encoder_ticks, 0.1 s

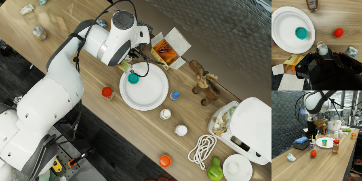R joints 1 30 7 -96 -5 126 2, 669 89 81, 0 0 -100, -14 99 0, 39. Camera 451 -186 1212, 11 11 -99, 72 -69 0
2062,2386,2133,952,1989,3476,2074,39

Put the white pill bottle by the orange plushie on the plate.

2059,2361,2134,965,1994,3439,2069,0
